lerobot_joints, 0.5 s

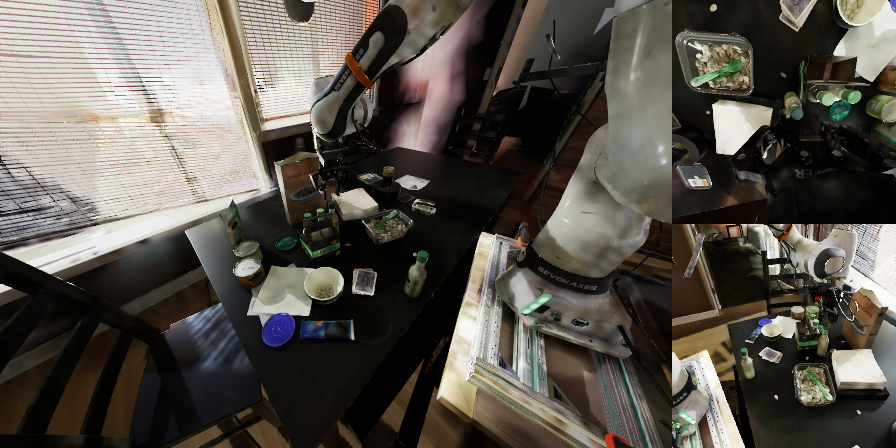R joints 3 22 -3 -114 2 137 26, 607 2 198, 0 0 -100, 44 90 0, 51. Camera 193 497 541, 50 -63 -59, -80 -60 -4
{"j1.pos": 3.0, "j2.pos": 22.3, "j3.pos": -3.1, "j4.pos": -114.4, "j5.pos": 1.6, "j6.pos": 136.6, "j7.pos": 26.0, "grip.pos": 57}

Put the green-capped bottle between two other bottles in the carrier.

{"j1.pos": 3.2, "j2.pos": 24.3, "j3.pos": -3.1, "j4.pos": -114.7, "j5.pos": 1.7, "j6.pos": 138.9, "j7.pos": 26.0, "grip.pos": 57}
